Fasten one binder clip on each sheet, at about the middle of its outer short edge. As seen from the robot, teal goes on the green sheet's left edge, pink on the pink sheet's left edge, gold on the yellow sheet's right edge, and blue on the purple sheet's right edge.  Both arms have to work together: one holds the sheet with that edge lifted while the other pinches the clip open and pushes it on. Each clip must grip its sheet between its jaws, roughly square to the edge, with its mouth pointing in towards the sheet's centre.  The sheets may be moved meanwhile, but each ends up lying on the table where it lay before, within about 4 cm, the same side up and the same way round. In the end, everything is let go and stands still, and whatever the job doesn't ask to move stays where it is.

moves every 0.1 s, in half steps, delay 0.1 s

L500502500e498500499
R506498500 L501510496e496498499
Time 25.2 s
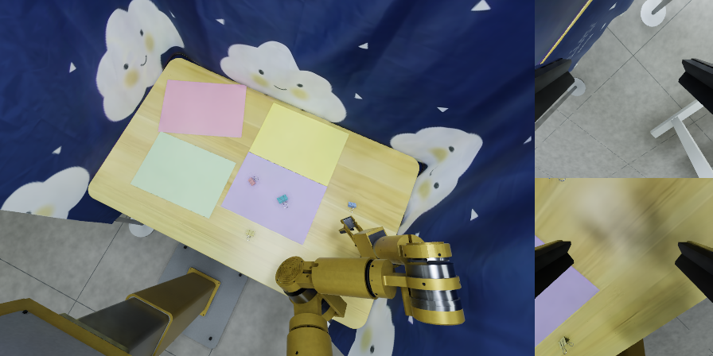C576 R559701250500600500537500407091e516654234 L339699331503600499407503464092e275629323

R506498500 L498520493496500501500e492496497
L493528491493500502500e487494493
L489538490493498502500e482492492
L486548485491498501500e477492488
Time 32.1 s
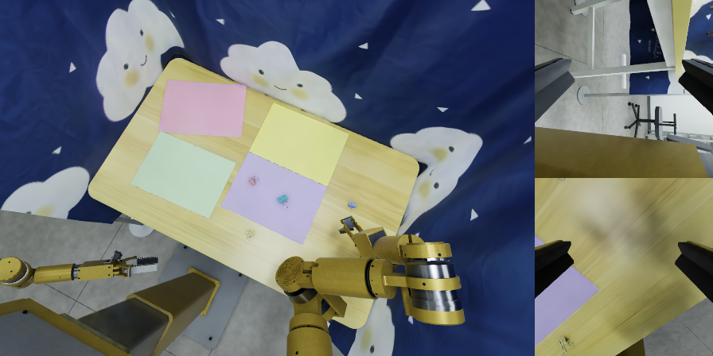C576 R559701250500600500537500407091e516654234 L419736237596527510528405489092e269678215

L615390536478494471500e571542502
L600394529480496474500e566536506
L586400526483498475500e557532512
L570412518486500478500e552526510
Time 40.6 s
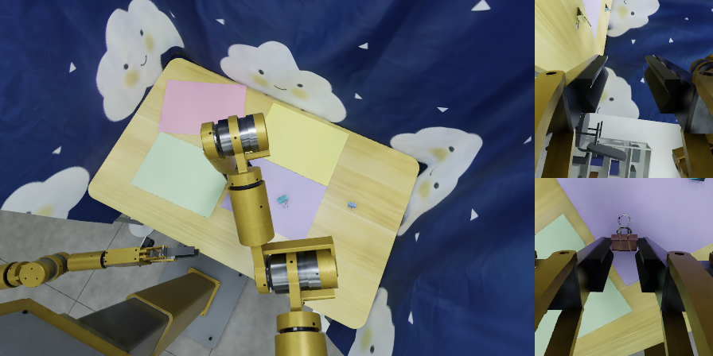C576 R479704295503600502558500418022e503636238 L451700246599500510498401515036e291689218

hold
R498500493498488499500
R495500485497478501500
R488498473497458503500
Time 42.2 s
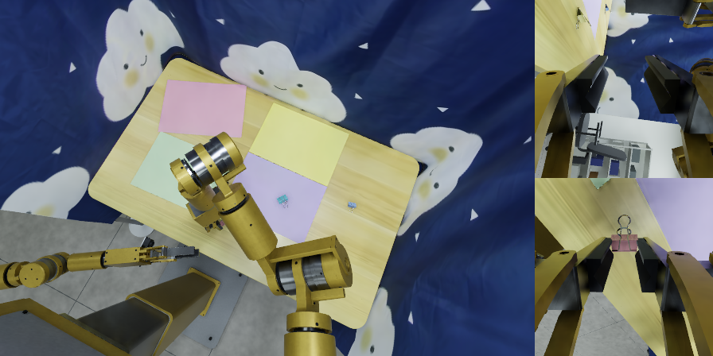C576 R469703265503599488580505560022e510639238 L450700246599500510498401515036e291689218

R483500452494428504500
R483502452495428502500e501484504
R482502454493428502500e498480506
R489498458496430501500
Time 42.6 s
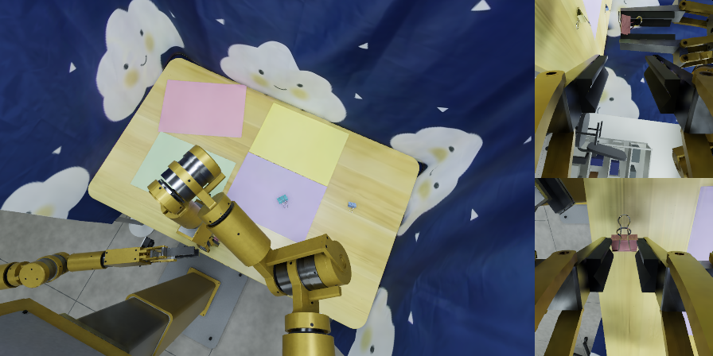C576 R465703254507599485536511593022e510638238 L450700246599500510498401515036e291689218

R485498457495434502500
R488500468495452502500
R490500480497470501500
R495500490500486500500e505484504
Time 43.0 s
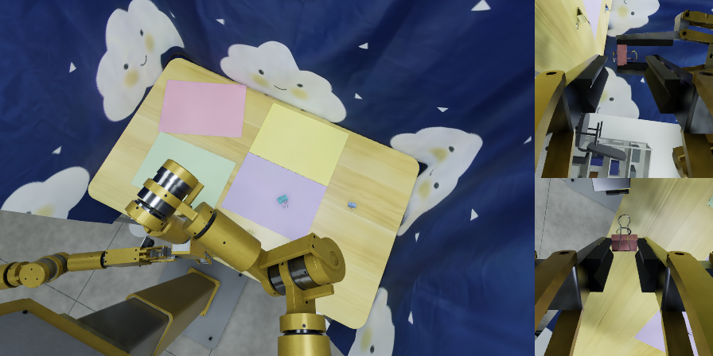C576 R462703247511598485493515599022e508637238 L450700246599500510498401515036e291689218

Re507484505
R505500504
hold
hold
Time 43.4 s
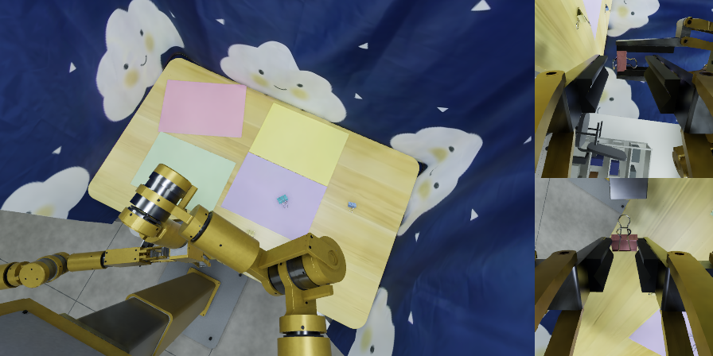C576 R462703246512598487491515599022e508635238 L450700246599500510498401515036e291689218

hold
hold
R494498500
R485498501
R477498500498502499500
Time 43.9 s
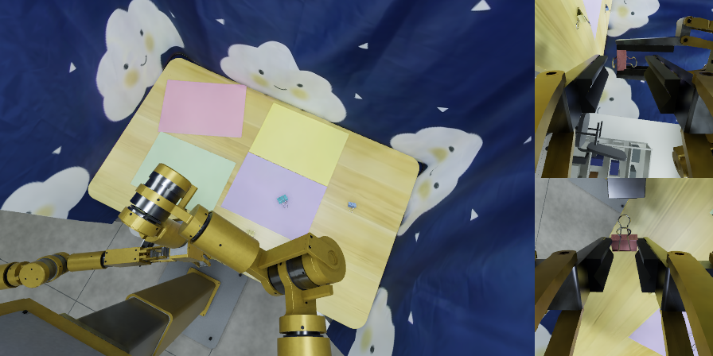C576 R461702246511598486491515598022e507634238 L450700246599500510498401515036e291689218

R470498500
R475498498e484480503
R480500497e492480504
R490500503
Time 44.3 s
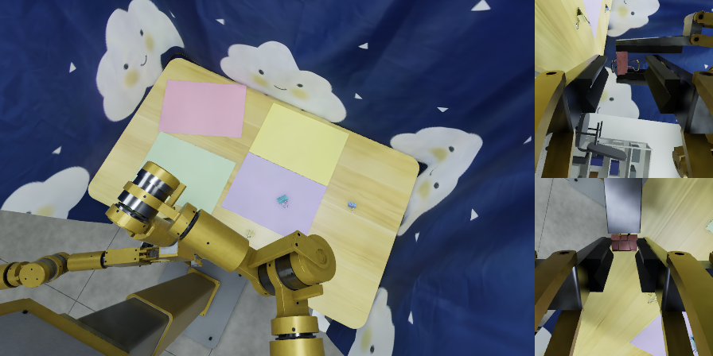C576 R456702246511598485492516598022e504632238 L450700246599500510498401515036e291689218

R489498500
R494498500
hold
L500500500500500500480
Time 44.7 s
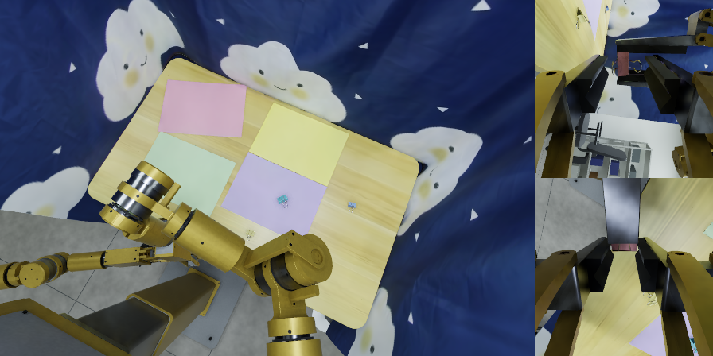C576 R454702246512598485492516598022e502631239 L450700246599500510498401515036e291689218

L500500500500500500480
L500500500500500500487
hold
hold
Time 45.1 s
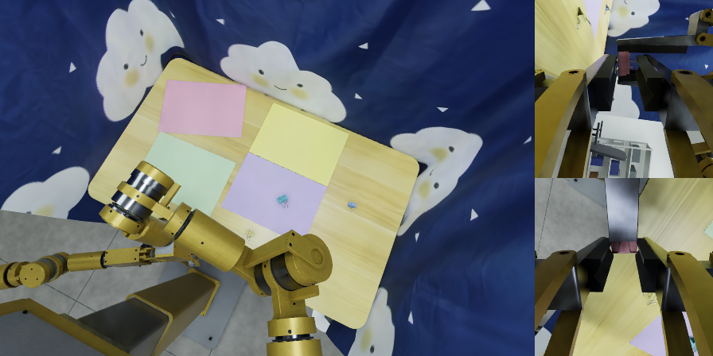C576 R455702246512598485492516598022e502631239 L450701246599500510498401515019e291689218

hold
L500500500500500500507
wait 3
R500502500500500500520 L500500500500500500490
R500502500500500500520
R501500498500500500514 L500500500500500500491
hold
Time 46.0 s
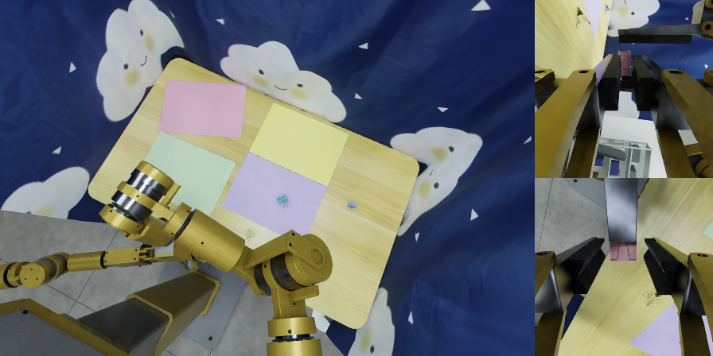C576 R454702246512598485492516598040e502631239 L450700246599500510498401515011e291689218

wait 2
L500500500500500500505
R504492501
R508484501
R518468502
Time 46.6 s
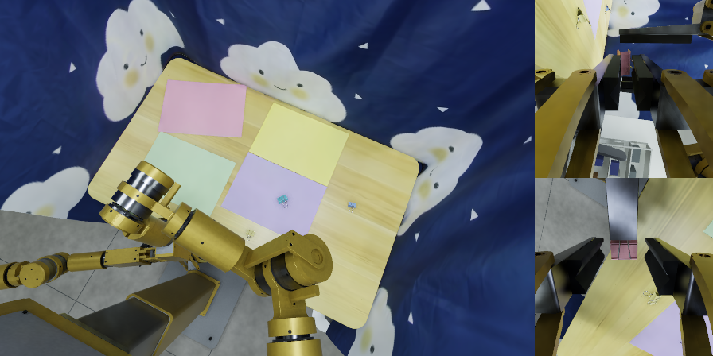C576 R455701246512598485492516598040e503630239 L450700246599500510498401515010e290689218

R527456503
R540450508 L496502501516500502500
R552448508e549456511 L491504501532498505500
R533474526502506505540e550464507 L481508500558496510500
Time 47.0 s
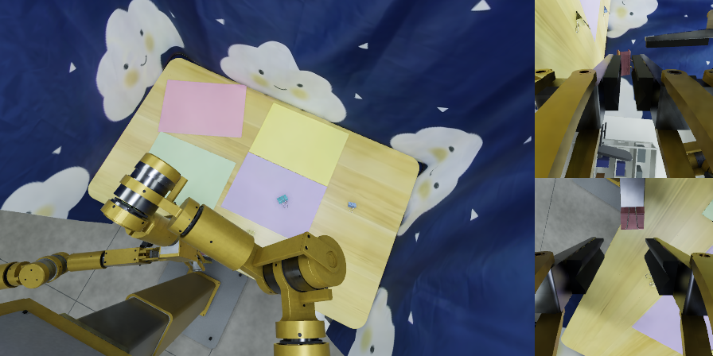C576 R462691246511598484492517598040e509626240 L450701246599500511500400502010e289689218

R514498545508512507540 L474510502578496513500
R500514572512520515532 L475512500576496514500
R497520599515526522513 L477512498567496513500
R501522600515526524500 L475512498574496513500
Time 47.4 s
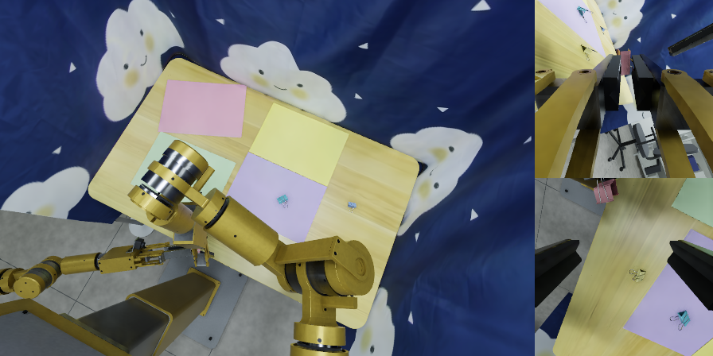C576 R463692258501600491501509600082e517624241 L445702247599502515509412454010e286687215

R502522592514524522500 L471512498584496515500
R500524602515528524500 L471514498586496515500
R498526616518532527500 L470514500588496514500
R501528619518534527500 L473516499578496514500
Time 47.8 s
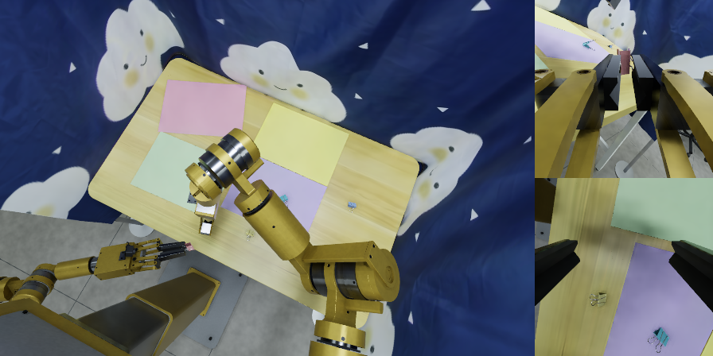C576 R461697283480598508522497597083e528630238 L439704248598501520519466408011e282683211

R501530617516532527500 L475516498567498513500e494482475
R500530616516532527500 L470520502574496518500
R498530616518532527500 L465530503585492523500
R498532614517532529500 L461534503585492523500
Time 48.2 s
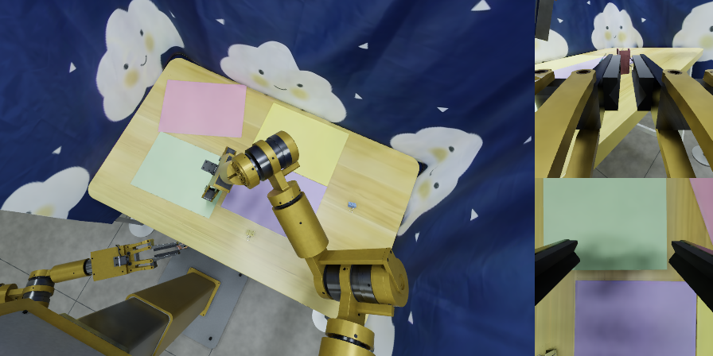C576 R459701306466591525543491590083e534638235 L434707248597500523522518404011e281680207

R498534614515532529500 L459538503584492525500e503472461
R498534614515532529500 L458538504586490526500
R495532613518532527500e471560481 L458536504584490525500
R495532600515528524500e461552484 L468532506569492522500
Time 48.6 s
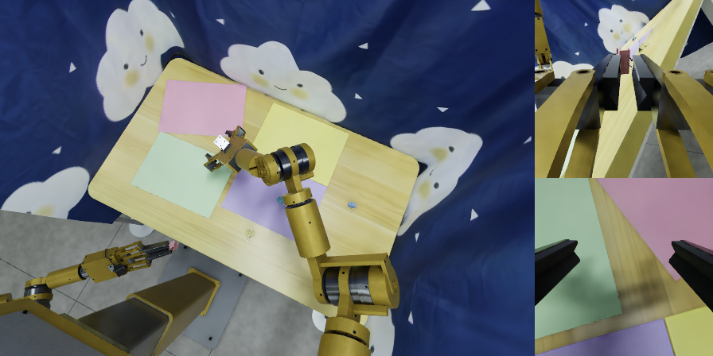C576 R459706333457577547565491575083e533648232 L425714249596500529518577439011e283674199

R489530585511524523500 L480526508554494517500e511498493
R489526592512524525500 L495514507528496510500e499508508
R489526598514526526500 L507504505506498502500
R490524571510522520500 L510498501
